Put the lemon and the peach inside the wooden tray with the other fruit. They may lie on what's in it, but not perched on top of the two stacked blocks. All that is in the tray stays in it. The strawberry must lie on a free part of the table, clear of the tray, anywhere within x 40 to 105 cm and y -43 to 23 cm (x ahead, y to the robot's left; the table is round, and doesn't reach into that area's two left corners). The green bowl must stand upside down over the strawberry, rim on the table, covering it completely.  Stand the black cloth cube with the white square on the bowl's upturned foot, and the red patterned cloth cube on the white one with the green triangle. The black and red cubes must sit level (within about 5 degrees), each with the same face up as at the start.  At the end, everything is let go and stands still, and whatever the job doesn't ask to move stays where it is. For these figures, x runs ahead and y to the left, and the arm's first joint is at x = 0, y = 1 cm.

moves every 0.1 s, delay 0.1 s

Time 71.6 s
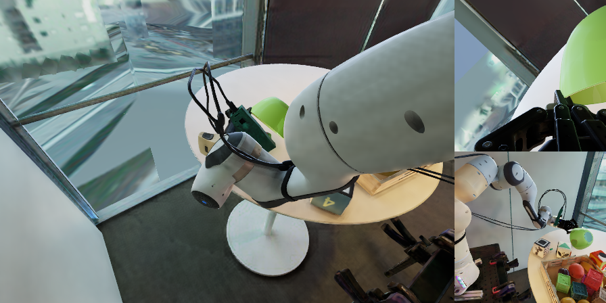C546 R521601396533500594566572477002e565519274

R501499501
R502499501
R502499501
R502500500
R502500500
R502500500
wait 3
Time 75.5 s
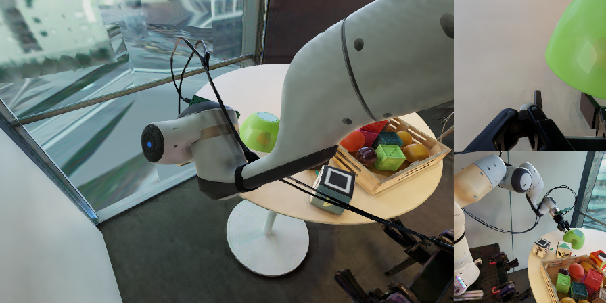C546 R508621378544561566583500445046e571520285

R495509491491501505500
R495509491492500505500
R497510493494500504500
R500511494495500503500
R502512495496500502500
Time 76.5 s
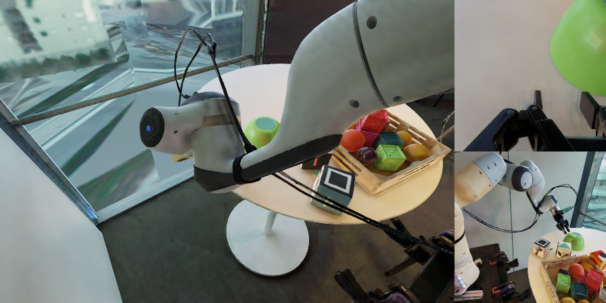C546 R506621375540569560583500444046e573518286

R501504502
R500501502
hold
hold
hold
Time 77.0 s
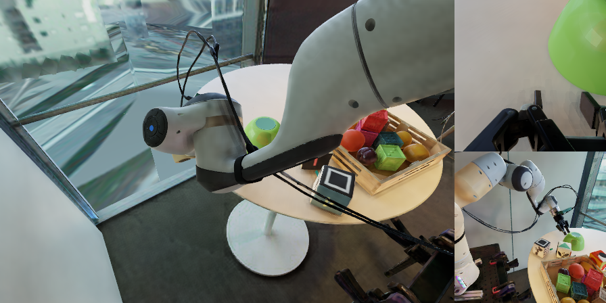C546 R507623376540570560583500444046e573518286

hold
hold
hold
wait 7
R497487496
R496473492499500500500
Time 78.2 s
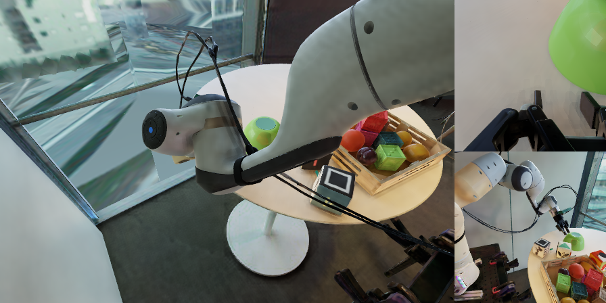C546 R507623375540569560583500444046e573517286

R507459480495499502540
R520448469492499504540
R536453463489499505538
R548463460487498507529
R555474460486498507519
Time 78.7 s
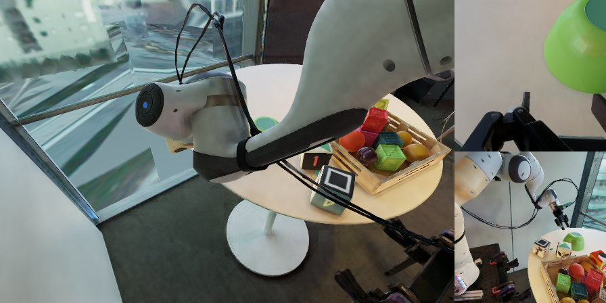C546 R507611371537574556583501444073e577506284

R560483460485497507510
R560487458485497507500
R558488458486496507500
R557488457486496508500
R556487457487496508500
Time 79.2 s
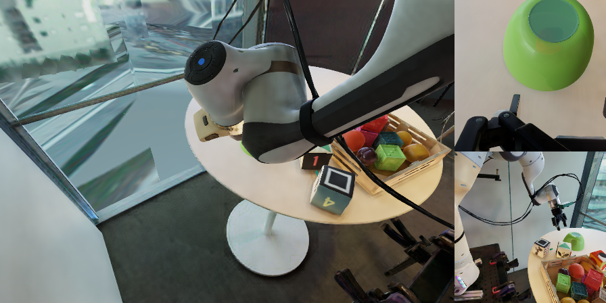C546 R523607362529586543584499445088e591487283

R556486457487496508500
R555486457487496507500
R555486457488496507500
R554486458488496507500
R554486458488496508500
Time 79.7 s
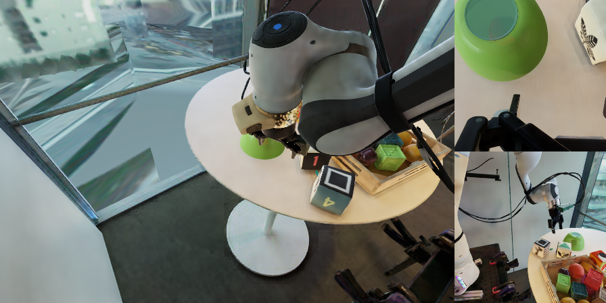C546 R539605353519594528585499447088e605475279

R554487459488496508500
R553487460489496507500
R552487461490496507500
R548488463491496506500
R543489466493496505500
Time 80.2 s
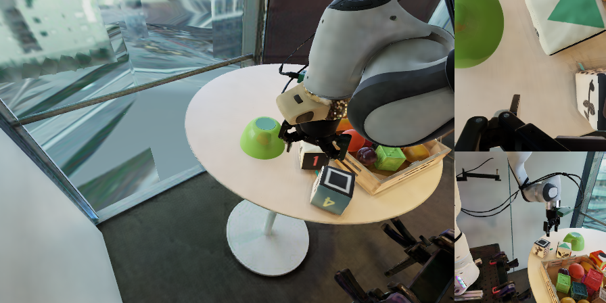C546 R553603344510599513586499449088e616467272

R537491470495497504500
R529493474497497503500
R525494477497497502500
R522495480498497502500
R521496482498497502500
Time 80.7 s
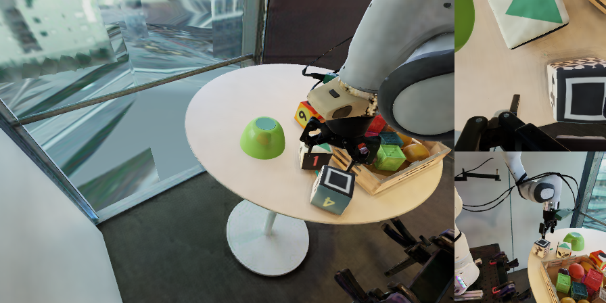C546 R564600337503600504587500450088e622463264

R520496483498497501500
R520497484
R520497485499498500500
R520497485499498500500
R518497486
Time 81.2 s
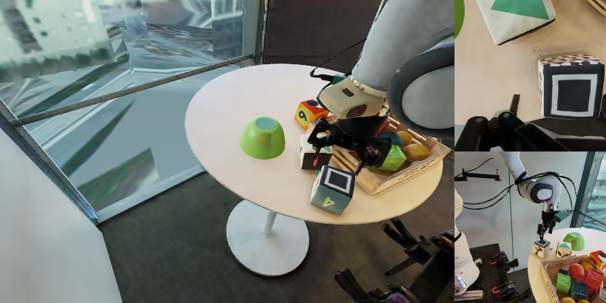C546 R567600334500600501587500451088e624462261

R516497488
R514497489
R512497489
R512498490
R510498491
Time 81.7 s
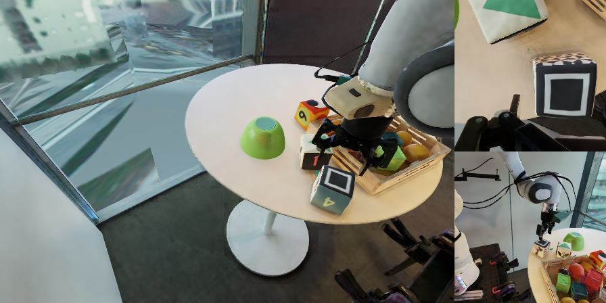C546 R569599333500600500587500451088e625461259

R507498493
R503498496
hold
hold
R498501501
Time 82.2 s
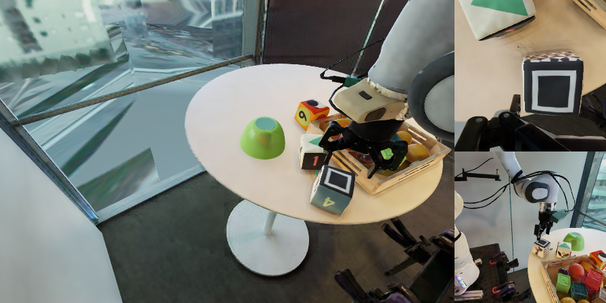C546 R572599331501600501588500452088e626461256

R498502501
R498502502
R498502502
R498502502
R498501502
R498501501
R498502501
R498514501
R497526501499500501500
R497538501
R498546500
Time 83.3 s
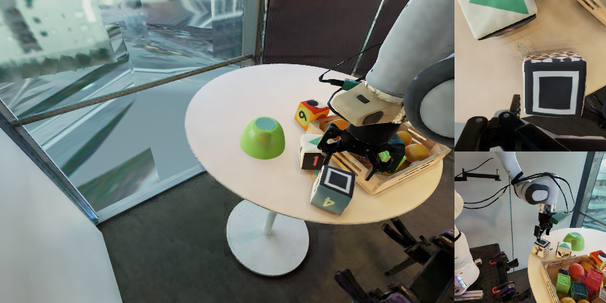C546 R571602330500600500588500452088e625461259

R500545500
R502541501
R502527502
R502515503
R501505504
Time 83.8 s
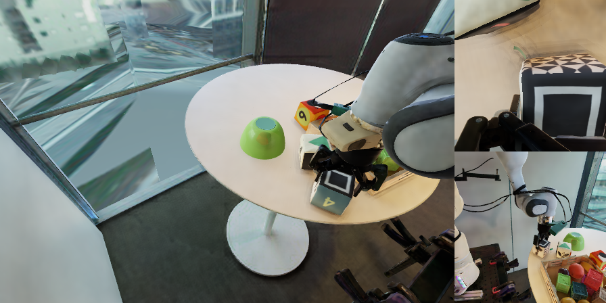C546 R571616329499600498588500453088e621465270

R501500505
R501499505502500499460
R502499505502500498460
R502499503502501499460
R501500501501501499460
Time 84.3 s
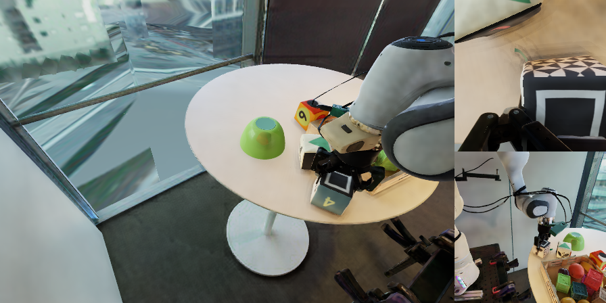C546 R571616330499600499588500453072e620466271

R500500500501500499460
R500500499500500500460
R499500498500500500460
R499500498
R499500498
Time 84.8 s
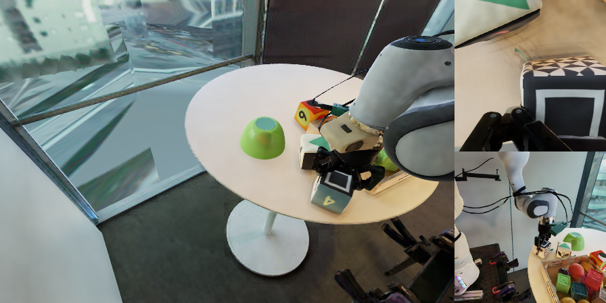C546 R571616331500600500588500453071e620466271

hold
hold
R500490499
R500479499
R500465499
R501452498
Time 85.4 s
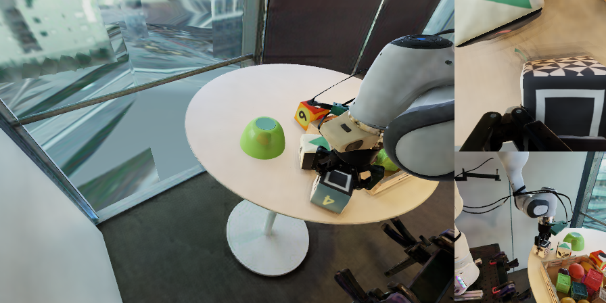C546 R571615331500600501588501452071e621465270

R502459496
R502469495
R502483493498497499490
R503492492497497499490
R503496492497498499490
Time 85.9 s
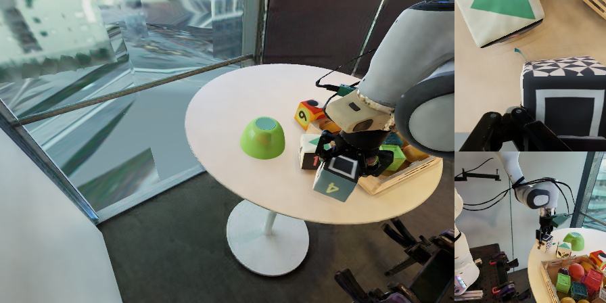C546 R570605333500600502587502451071e624462262

R503496492497498500490
R502495494
R502495497
R502496499
R503498500
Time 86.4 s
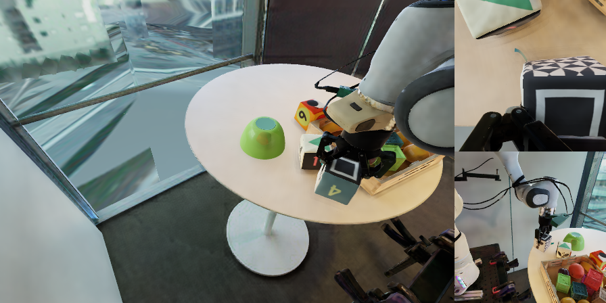C546 R570604330500600500588500453071e624462261

R503500501
R503501501
hold
hold
hold
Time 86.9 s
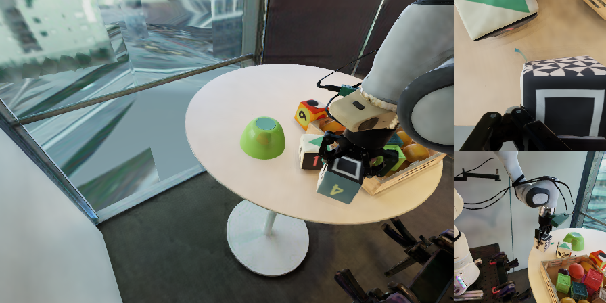C546 R571604331500600500588500453071e625462260

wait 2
R499487500501502500490
R499473500501503500490
R496454504500506500490
R493439508500508500490
R485448520501509500490
R478462530501510499490
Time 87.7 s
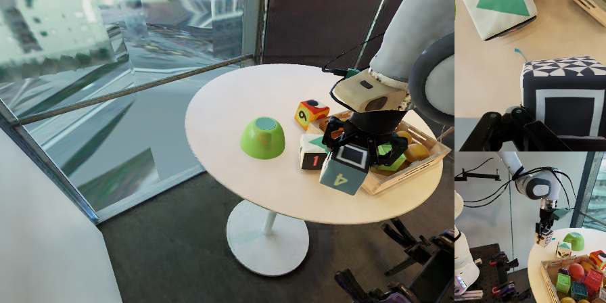C546 R570593332499600500586500449071e627460254

R476480535500509499490
R473495540499509498490
R471504545498508498490
R471509548498508497490
R470510550498508497490
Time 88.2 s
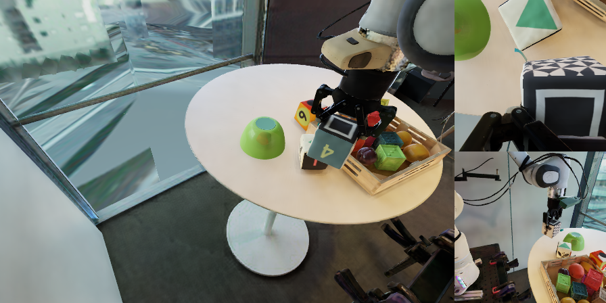C546 R562583341498600501581503442071e626461257

R469510552499508497490
R470509551499508497490
R470509552499508497490
R469509552499509497490
R470510552500508497490
